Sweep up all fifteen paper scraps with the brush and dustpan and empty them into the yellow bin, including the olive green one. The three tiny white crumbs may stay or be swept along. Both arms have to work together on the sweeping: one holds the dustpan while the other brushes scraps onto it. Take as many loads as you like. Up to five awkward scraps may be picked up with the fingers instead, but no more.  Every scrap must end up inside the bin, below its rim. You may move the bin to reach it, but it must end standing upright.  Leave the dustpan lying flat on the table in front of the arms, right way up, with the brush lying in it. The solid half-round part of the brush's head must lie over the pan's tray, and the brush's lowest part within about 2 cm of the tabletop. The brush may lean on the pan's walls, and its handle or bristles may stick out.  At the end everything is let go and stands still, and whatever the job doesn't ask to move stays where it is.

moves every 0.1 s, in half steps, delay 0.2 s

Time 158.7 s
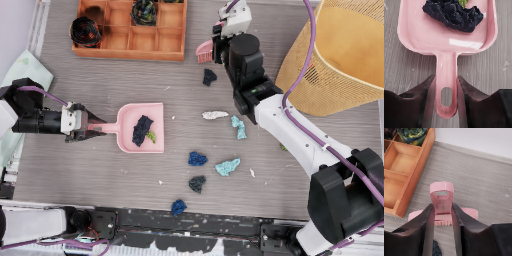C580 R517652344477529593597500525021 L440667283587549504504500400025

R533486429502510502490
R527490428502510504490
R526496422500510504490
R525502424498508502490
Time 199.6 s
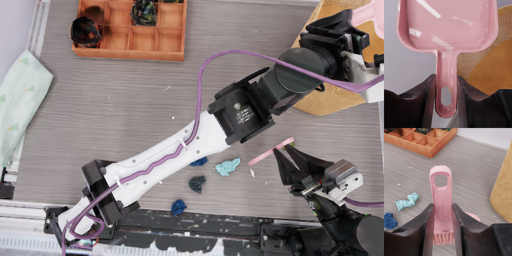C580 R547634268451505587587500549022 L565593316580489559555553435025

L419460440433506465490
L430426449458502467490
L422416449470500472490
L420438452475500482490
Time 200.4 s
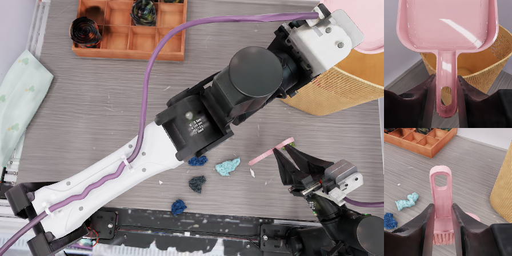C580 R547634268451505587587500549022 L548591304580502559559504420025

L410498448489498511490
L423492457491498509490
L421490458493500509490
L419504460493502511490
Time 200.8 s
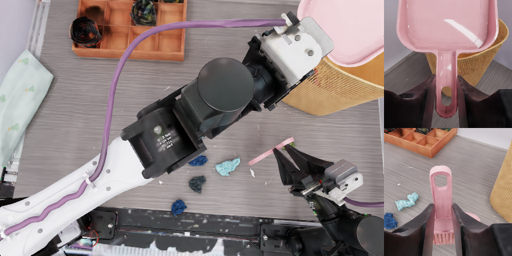C580 R547634268451505587587500549022 L538590297580507559559500419025

L408528454491502517490
L425526465493502515490
L425530467493506515490
L426538471495508514490
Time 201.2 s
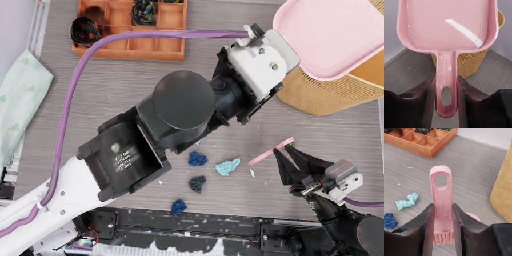C580 R547634268451505587587500549022 L527590291580513558559500419025

L416560472491512521490
L430550477495510518490
L436550479497514516490
L440558478499518518490
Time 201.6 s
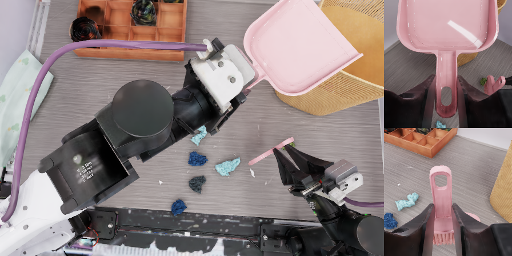C580 R547634268451505587587500549022 L517596289581520555556499417025

L432578481497520520490
L445564484499516518490
L447562482501520516490
L449564482501522516490
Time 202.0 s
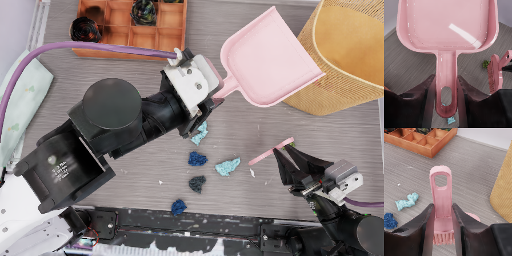C580 R547634268451505587587500549022 L508604288583526550552500414025

L439576482499524518490
L449562486501520516490
L451564482501524516490
L450568478501526516490
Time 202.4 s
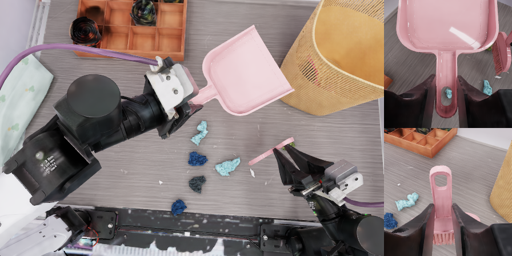C580 R547634268451505587587500549022 L500613287584533544546500411025

L440580480499526518490
L450568480499522516490
L452568475499526516490
L450572474499528516490
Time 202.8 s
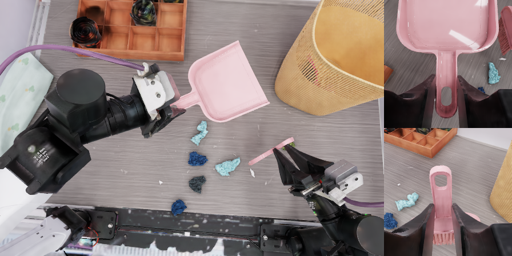C580 R547634268451505587587500549022 L492622288585538537539501408025

L440582474497528518490
L450572476497524514490
L452572471497526514490
L452576469497528514490
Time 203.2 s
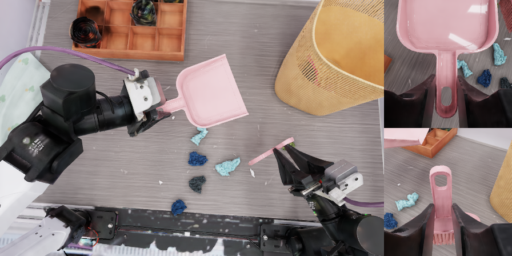C580 R547634268451505587587500549022 L484630288585544530532503405025

L442588470495530516490
L452580471493526515490
R486502505500492500490 L454586467491528515490
R475502510500482500490 L453590465489530515490
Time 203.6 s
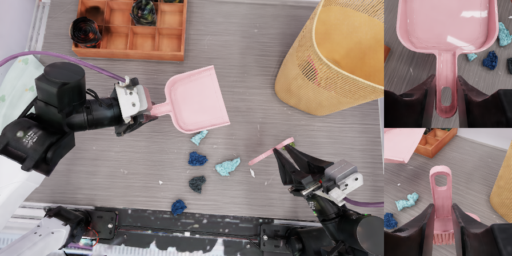C580 R547634268451505587587500549022 L476638288584549524525505403025

R463502515502472500490 L443596464487530517490
R467496512504474500490 L453582463487526513490
R461486511508470501490 L453582459487528511490
R455480509512466501490 L453580455489528509490
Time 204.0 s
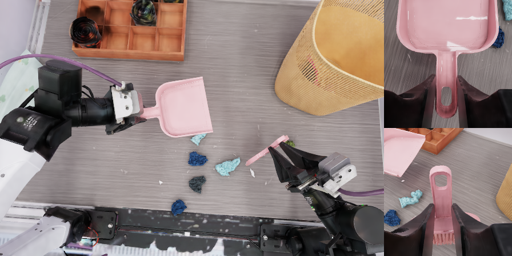C580 R544637270445510583584502555022 L468648288581556517517505402025

R451478512512464501490 L445586458487528511490
R443480518512456501490 L439590456487526509490
R435474521514450501490 L438586452486526507490
R429464521516444503490 L462580453488522507490
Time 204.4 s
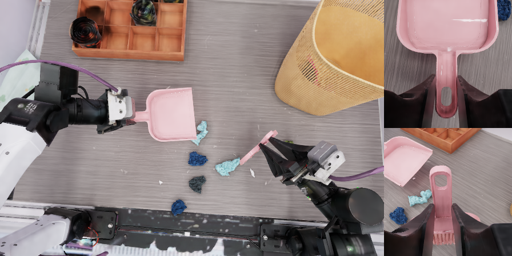C580 R538639272434511574575504566022 L460658288578562510509504401025

R425462519518442503490 L486572451488518507490
R427460515520442505490 L505564452488514505490
R423462512520440505490 L507560461490510503490
R422466508520440505490 L504554470492508503490
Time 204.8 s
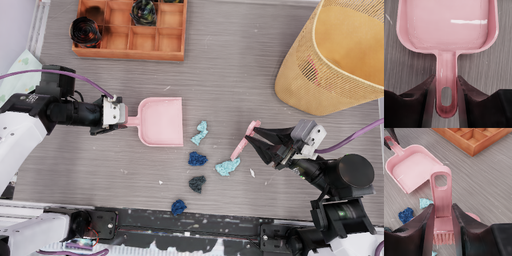C580 R529640278418512557557506582022 L455668286576565504504502400025

R428472507518444505490 L500548474492506503490
R440478500514454503490 L500538474494506502490
R452486495512464503490 L500530472494506502490
R461492493510474501490 L502526470492506501490
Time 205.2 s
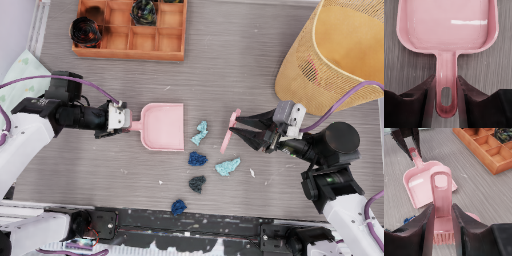C580 R519639282407509536536504593022 L455673286575565504503502400025

R467498492510480501490 L502524468490506501490
R473500494506484502490 L502522468490506501490
R476500496506486502490 L502522466490506501490
R478498498506486502490 L501522464488506501490
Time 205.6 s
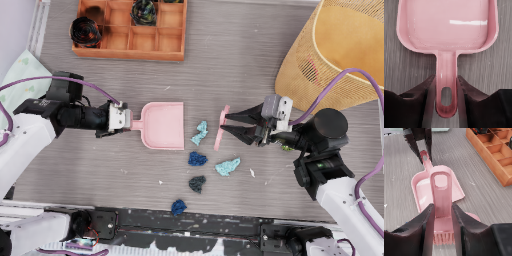C580 R515639283404508527527502596022 L455674286575565505503504400025

R478498498506488502490 L501522464488506501490
R478498496504488502490 L502518468490506501490
R481496493504490502490 L500512476492504501490
R487492493504492502490 L501506482494504500490
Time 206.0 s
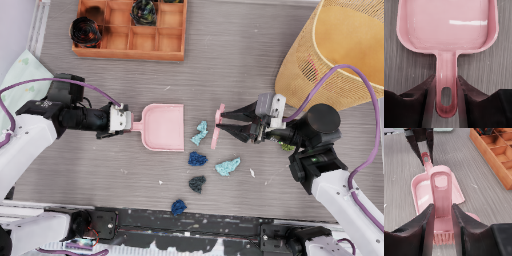C580 R513641284403507524524502597022 L455676285575566503502502400025

R491490493504492502490 L499504486
R491490491504494502490 L499502490
R491492491504494502490 L500502496
R493494490502494502490
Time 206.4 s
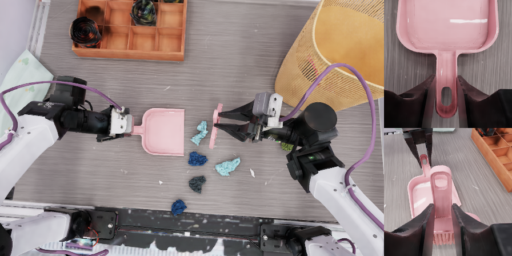C580 R512641284403507523523501597022 L455676283575566500500501400025

R493496490
R495498492
R498498496
hold
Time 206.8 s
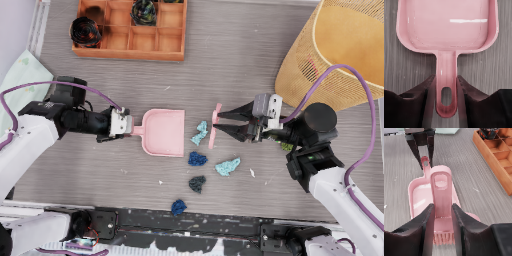C580 R511640283402506521521499598022 L455676283575566500500501400025

hold
hold
hold
R504526504502500500490 L500502500
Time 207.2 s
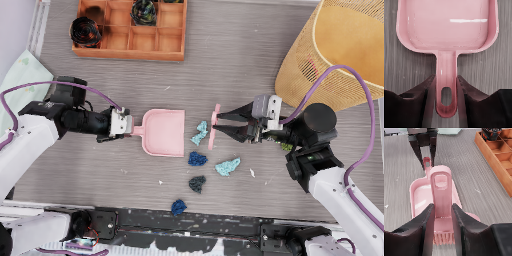C580 R511640283402506520520499598022 L455677283575566500500500400025

R506552506 L500504500
R506562506504502500490
R508568499
R508554493
R510540495500502500490
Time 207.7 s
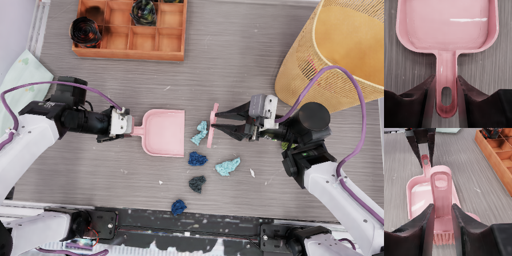C580 R510646284402506519519500598022 L455677282575566500500500400025

R498530496498500498490
R486526495496498498490
R461522491496492498490
R441518492496486498490
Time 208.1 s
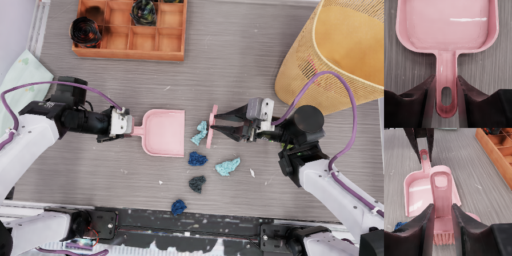C580 R510649284402505519519499598022 L455677282575566500500500400025

R428510497498484498490
R426500503500484498490
R434502503500488498490
R440508500498490498490
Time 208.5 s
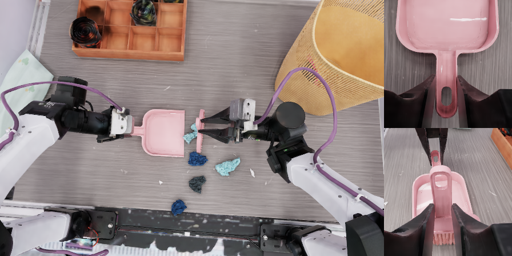C580 R499650282400505508508499600022 L455677282575566500499500400025

R452512499496492496490
R460510503496494496490
R472506506
R480506507
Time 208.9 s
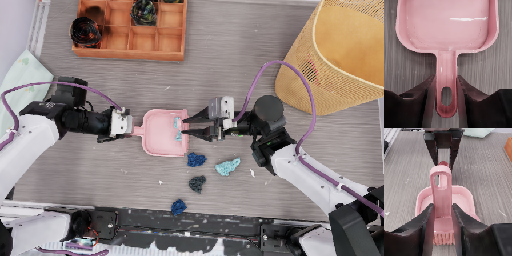C580 R490650281400505499499499600022 L455677282575566500500500400025

R482510507496506496490
R480512507496508496490
R478512508496508496490
R476512508494506496490
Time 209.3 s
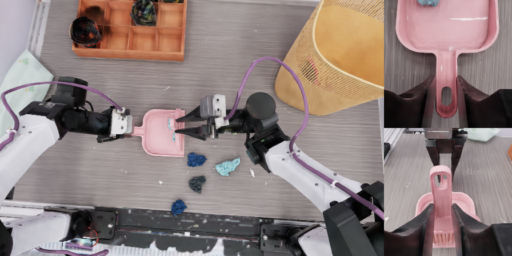C580 R487649281400505498498498600022 L455677282575566500500500400025

R480510505492506495490
R482508505490506495490
R492492499487504491490
R500478498485504491490
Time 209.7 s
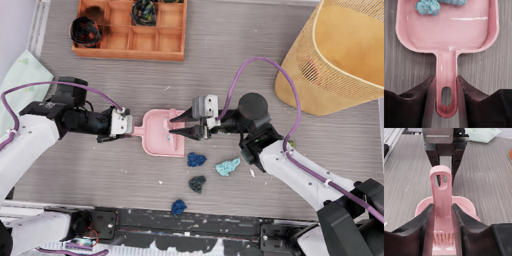C580 R483649281400505498498499600022 L455677282575566500500500400025

R508448501492504495490
R514420503500504500490 L498498500
R518400505506504504490
R546426501506514504490
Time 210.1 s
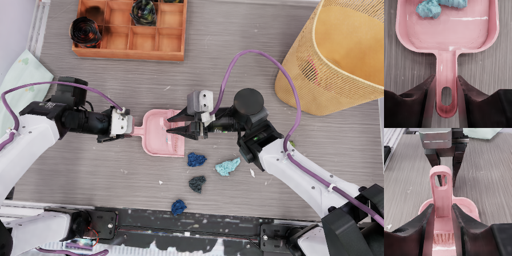C580 R482645281400508498498502600022 L455677282575566500500500400025

R574460493500522500490
R589492488496528498490
R597516485490532495490
R597522485490534495490 L498496500
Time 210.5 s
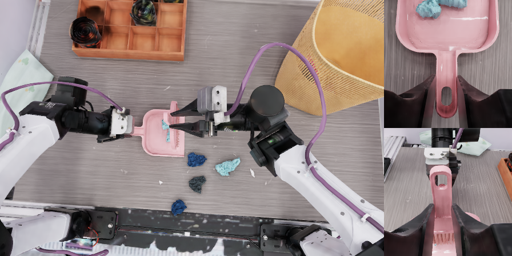C580 R489632281400504504504495600022 L455677282575566500500500400025

R591524487490534497490
R595522489490536497490
R597520487490536497490
R593524489490536497490
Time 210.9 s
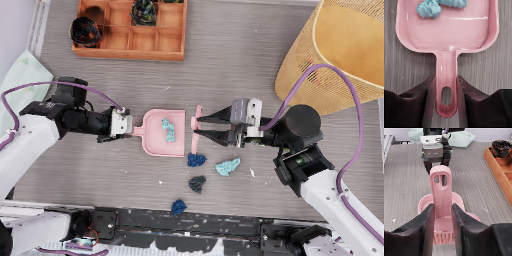C580 R503632278402504518517495598022 L455677282575566500500500400025

R595526487490536497490
R595530485488536497490
R591534485486534497490
R593536485484534499490
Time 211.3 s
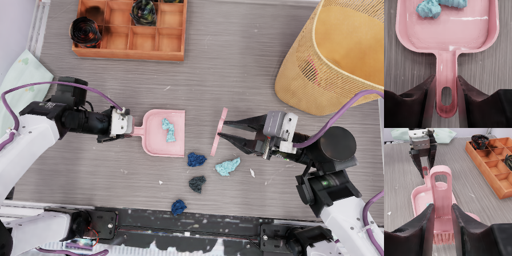C580 R517630276406503533533494594022 L455677282575566500500500400025

R589536484484532499490
R583542482482528499490
R557540482482518499490
R545542483482514501490
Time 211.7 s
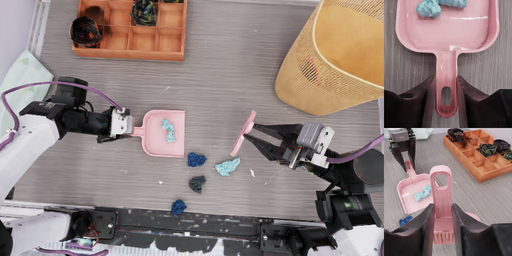C580 R531629276413502550550493587022 L455677282575566499500499400025

R539544483482512501490 L500498504
R539544485482514501490 L500498504
R537538485486512501490 L500498506
R529536486486510501490 L500498506
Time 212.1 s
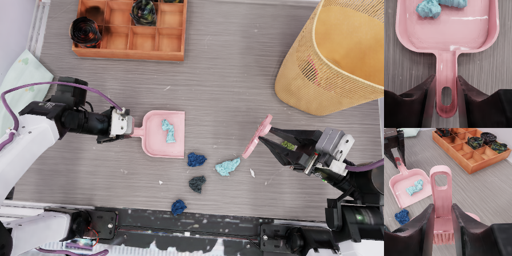C580 R538629274417503556556494583022 L455677282575566499500499400025

R525540488484508501490 L500498504
R523540488484508501490 L502498504
R521540490486508501490 L502498504
R521538490488508501490 L500498504
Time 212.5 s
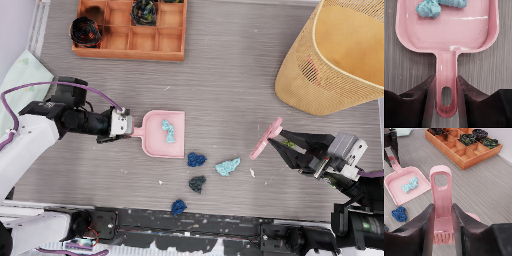C580 R542629273420504559559495580022 L455677282575566499500499400025

R517538491490506501490 L500498506
R514538493490504501490 L500498504
R508538493488502501490 L502498504
R506536496490502501490 L502498504
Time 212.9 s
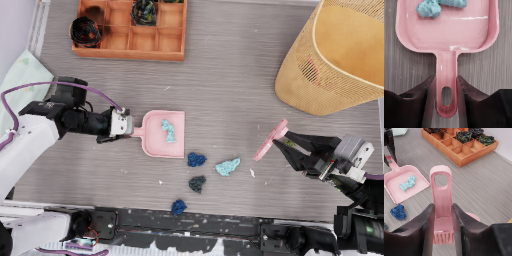C580 R544629273421504562561495579022 L455677282575566499500499400025

R504536496490502501490 L500498504
R506534496490504501490 L500500504
R504530498492502501490 L500500504
R504518498 L502498504
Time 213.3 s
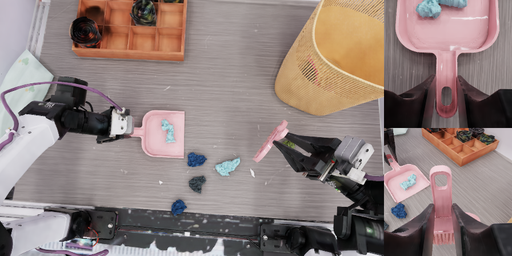C580 R544631272421505561561497579022 L455677282575566499500499400025

R502510500 L502500504
hold
hold
hold
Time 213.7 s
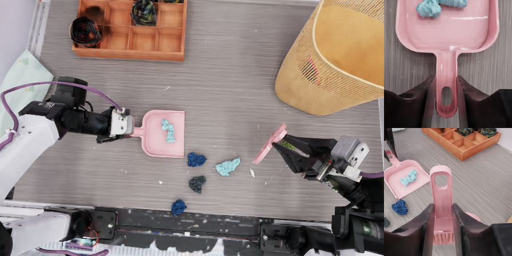C580 R545634272422506562562499579022 L455677282575566499500499400025

hold
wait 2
L494484478499504492490
L487470459499508486490
L485470427499516488490
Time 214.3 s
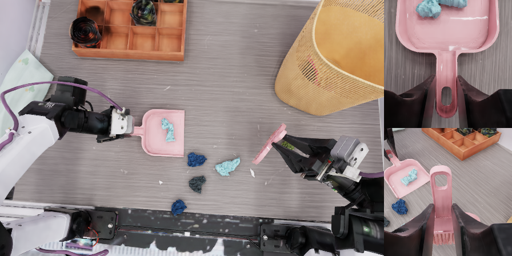C580 R545634272422506562562499579022 L455677282575566500500500400025

L485474401495520490490
L497488404491520493490
R477498482500486500490 L498494394488520495490
R451500461500472500490 L494498390488520497490
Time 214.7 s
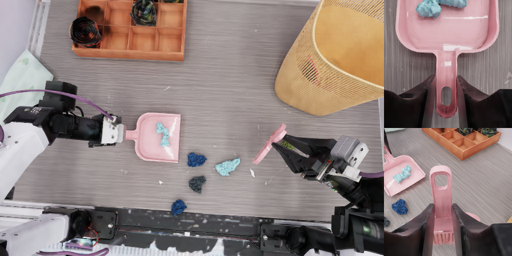C580 R545634272422506562562499579022 L451672276575566498493505400025

R451502461500472500490 L495500402488518497490
R438504450498464500490 L491498396488518499490
R436506446498460500490 L486500395486520501490
R445506454498466500490 L487504403486516501490
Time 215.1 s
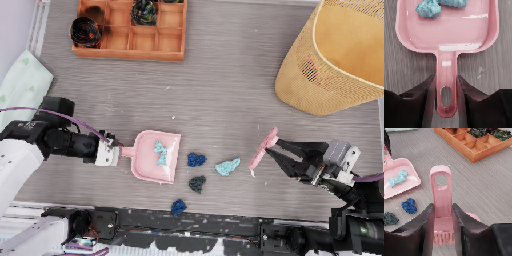C580 R539633267415505553552498585022 L451671265575566492485506401025

R440510448496462500490 L484504395484518503490
R440510446496462500490 L482502389486520505490
R447510454496466500490 L485506401484518505490
R442510450496464500490 L488516421484512503490
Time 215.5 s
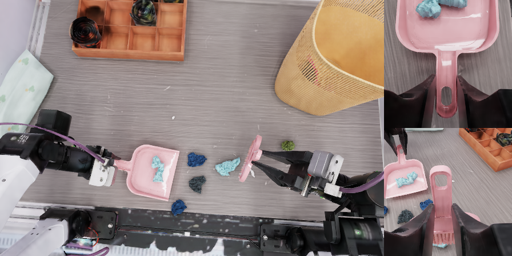C580 R530633260407505535535497594022 L449670255573567487477507403025

R440510450496462498490 L494530446482508501490
R449508458498468498490 L495532458480504501490
R449506460500468500490 L498530466484502501490
R455502465502474500490 L498526476488500501490
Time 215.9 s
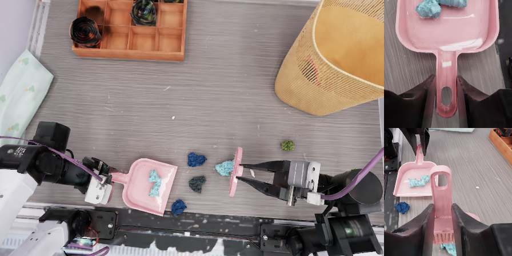C580 R520635251401506515515500599022 L448672248571568482472505404025

R451500461504472502490 L498526478490500499490
R460498471504478500490 L499522480490500499490
R469502482504486502490 L499518480490500499490
R475506490502492500490 L499516480490500499490
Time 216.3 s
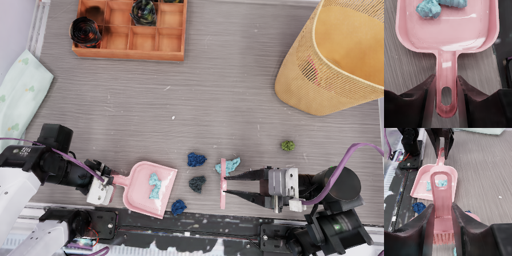C580 R514636245400506501501500600022 L447674248571568482472504404025

R477508492 L498514478488500499490
R481510493502498500490 L498514478488500499490
R484510495 L500514478488500499490
R484508497500500500490 L500512478488500499490
